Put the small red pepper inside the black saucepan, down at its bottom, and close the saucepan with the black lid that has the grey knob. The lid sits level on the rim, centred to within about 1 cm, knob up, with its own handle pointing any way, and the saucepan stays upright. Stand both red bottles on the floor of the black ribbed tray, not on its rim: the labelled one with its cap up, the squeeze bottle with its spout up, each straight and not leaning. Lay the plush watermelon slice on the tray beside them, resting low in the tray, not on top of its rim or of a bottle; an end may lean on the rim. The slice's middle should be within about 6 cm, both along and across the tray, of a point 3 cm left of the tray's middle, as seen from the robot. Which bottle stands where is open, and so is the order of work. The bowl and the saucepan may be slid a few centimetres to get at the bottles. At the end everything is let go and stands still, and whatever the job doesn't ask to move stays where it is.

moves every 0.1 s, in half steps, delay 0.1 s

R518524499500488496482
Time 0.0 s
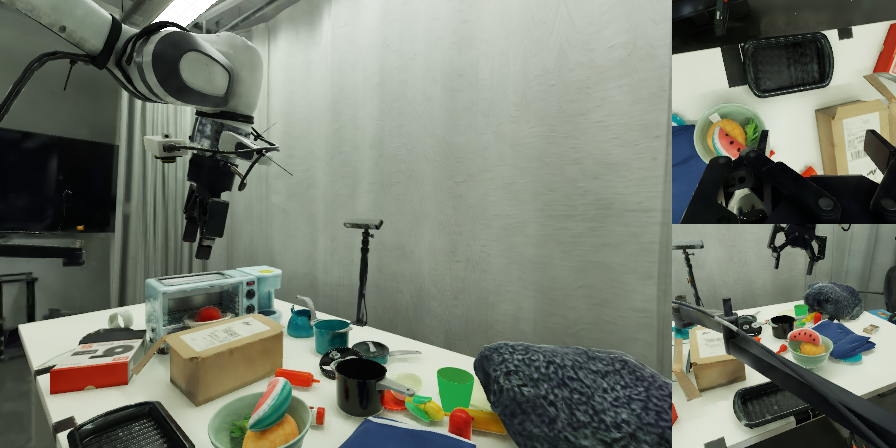C502 R439521394474596509442477578088e390444288

R536548498501476492482
R540554498501474492484
R551570498500470489494
R558576497501464487500
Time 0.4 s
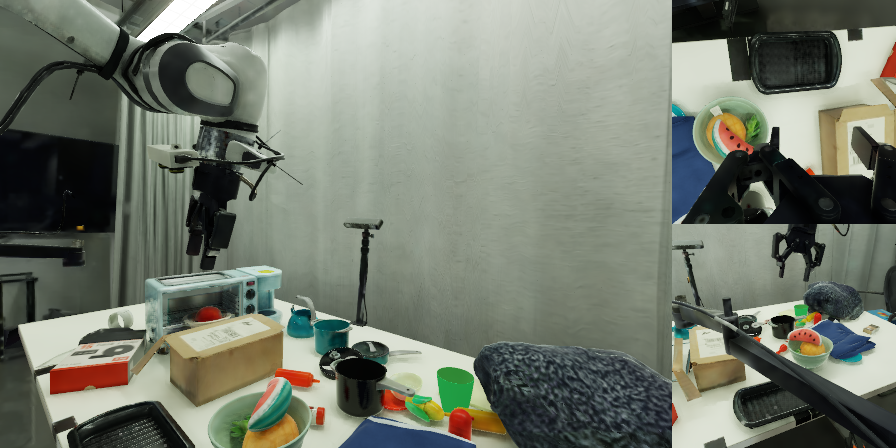C502 R442525394475597507435478573070e392444290

R554568497501466487500
R556570496502464486500
R559572495503460484500
R553564495504464486500
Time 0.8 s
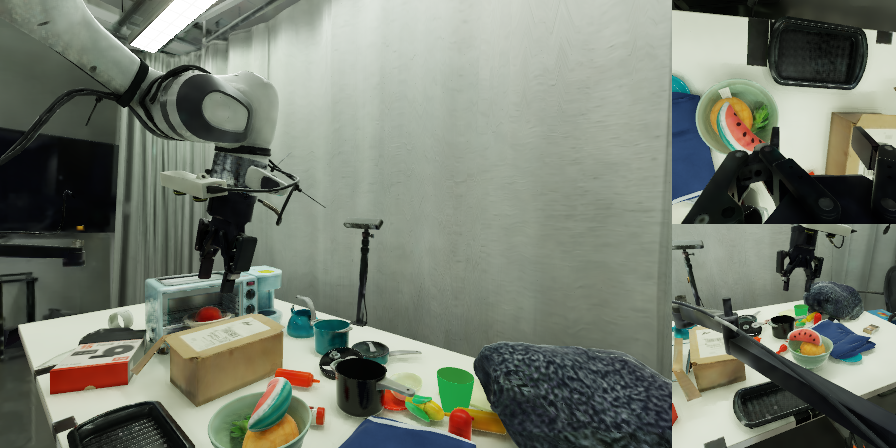C502 R449536394479598503423481561070e396444295

R554568496504464486500
R557572495504460486500
R553564495502464486500
R554570496502462486500
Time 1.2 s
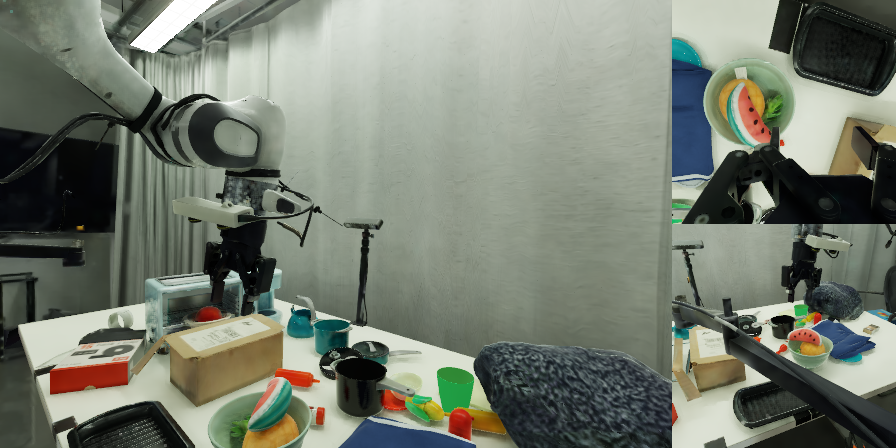C502 R456545394484599502413485547070e399445299

R559574495503460484500
R553564495502464486500
R555570494502464486500
R554566496502464486500
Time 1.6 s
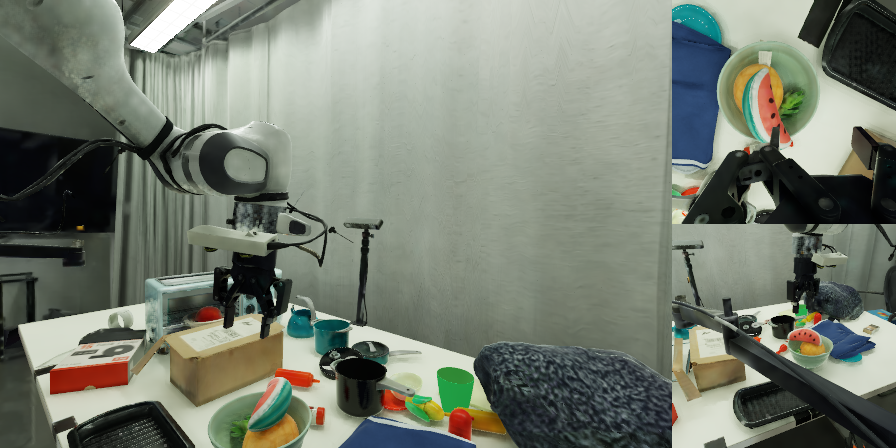C502 R462556394490599500405490531070e403446303

R553564495504464486500
R539544495502474490500
R534538493501478492500
R531532494501480492500
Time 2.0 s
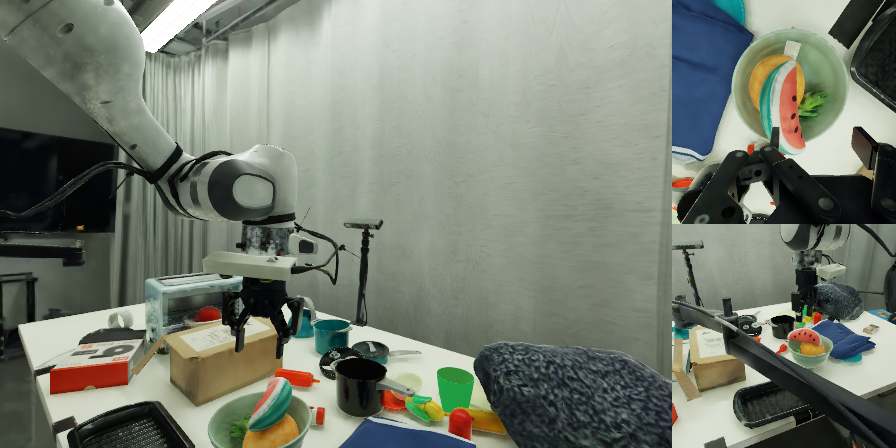C502 R468564394494600499402494517070e407447307

R530530496502480490500
R528528495501482492500
R525526493503484493500
R525522493503486493500
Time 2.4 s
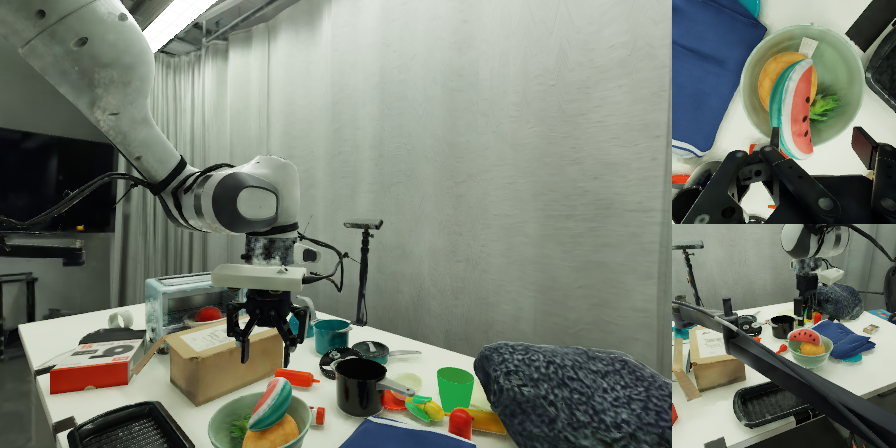C502 R470568394496600499401496510070e409448309

R523520493503488493500
R523518493501488494500
R520518494501488494500
R519514495501490494500
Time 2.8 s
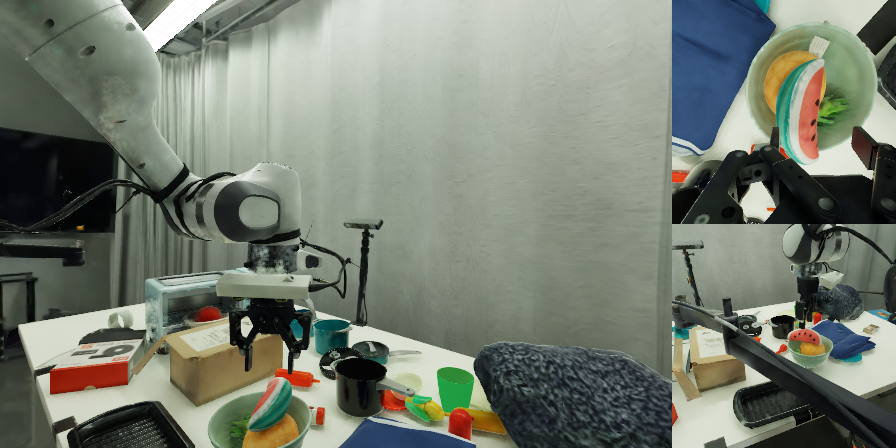C502 R472571394498600499400498505070e410449310

R517508497502492495500
R515504496502494495500
R513502495502494496500
R511500494502494496500
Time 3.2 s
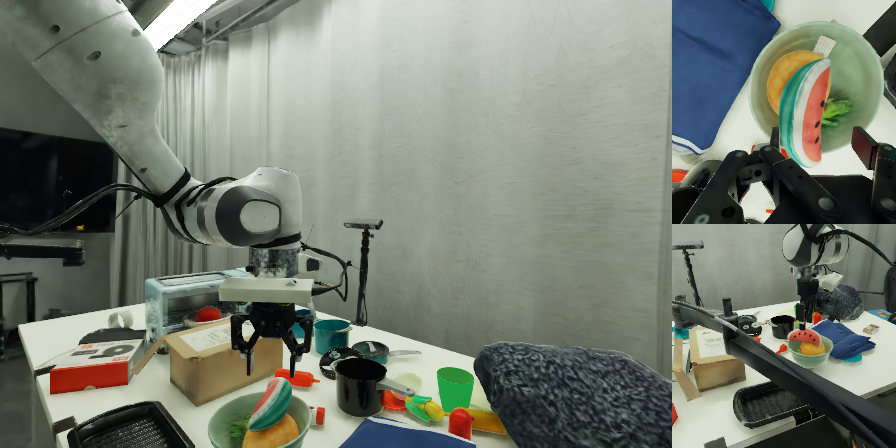C502 R473573394498600499400498503070e411449311

R511500494502496496500
R510500493
R507500494
R502500496
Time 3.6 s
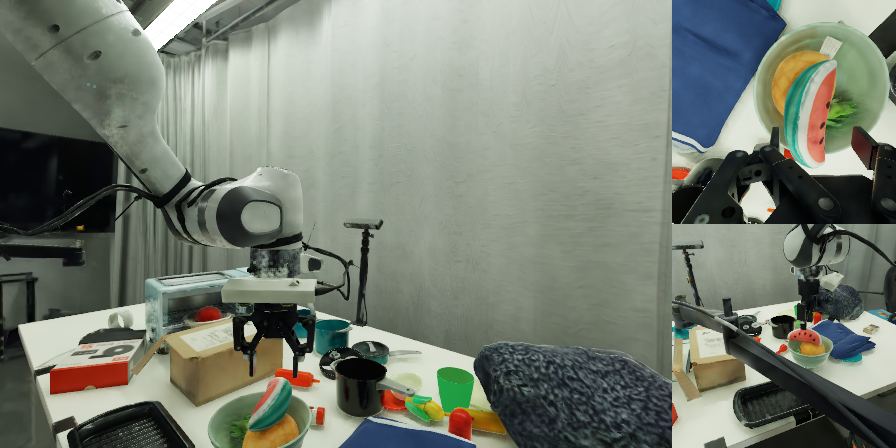C502 R474573393500600500400500502070e411449311

hold
hold
hold
hold
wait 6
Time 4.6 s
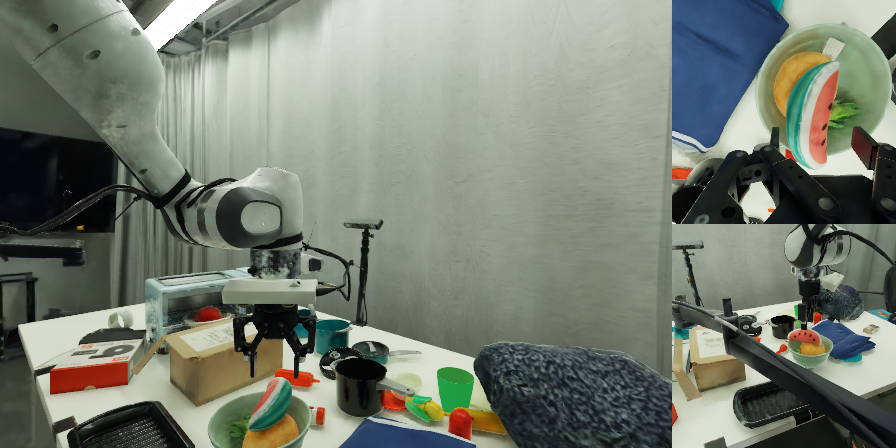C502 R475573393500600500400500501070e411449311

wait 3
R503530499500508500500
R505560498500516500500
R505562498500516500500
R509572500500514500500
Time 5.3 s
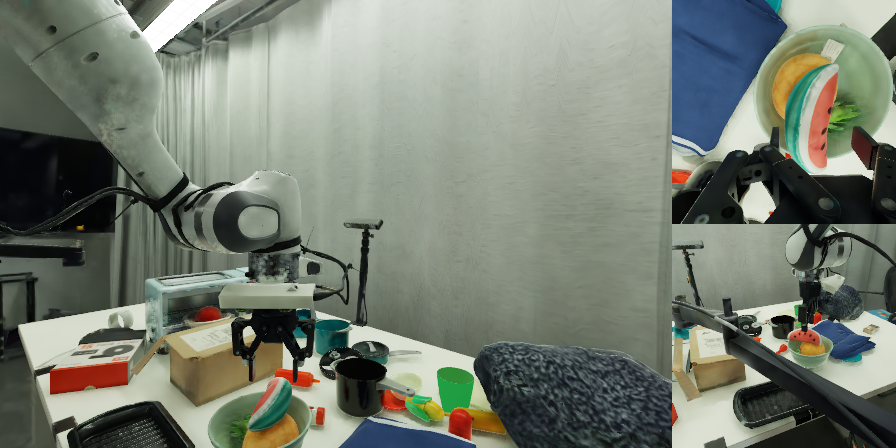C502 R474575392500600500400500503070e411449311

R509574504500510500500
R510566507500508500500
R510558507498506499500
R510540507498506499500
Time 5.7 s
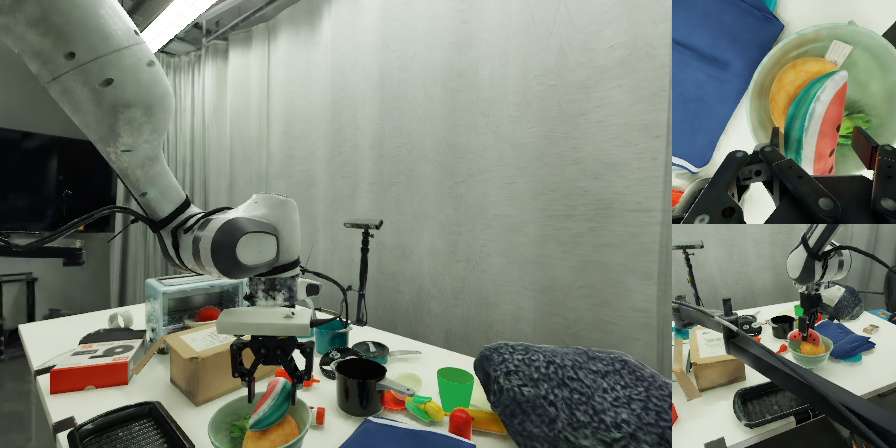C502 R474584392500600500400500505070e414451315

R510526507498506499500
R510514507500506500460
R510510507500506500460
R510508507500506500460
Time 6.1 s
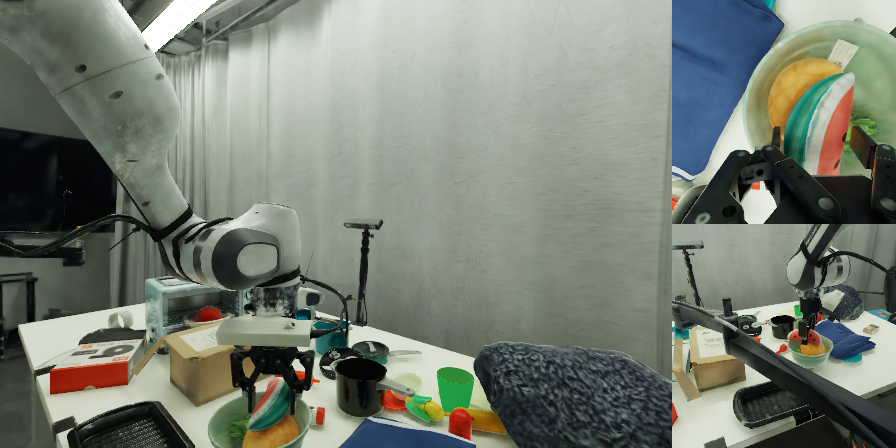C502 R474587392500600500400500505058e415452316

R510508507500506500460
R508508506500506500460
R508506506500504500460
R507488505500502500460
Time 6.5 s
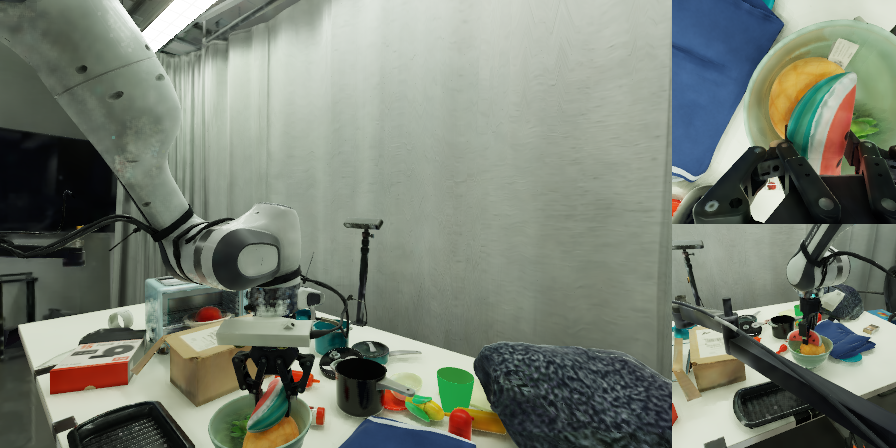C502 R474588392500600500400500507047e416452316

R505468504500502500460
R502438501
R499410497
R492418492
